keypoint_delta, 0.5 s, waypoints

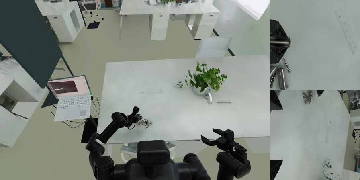R 501 962 385, -34 59 73, 91 0 42, 108. L 13 1161 633, 30 77 57, 84 7 -54, 19. Camera 1234, -2 77 64, 100 3 0

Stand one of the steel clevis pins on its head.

L477506492469500517519485506
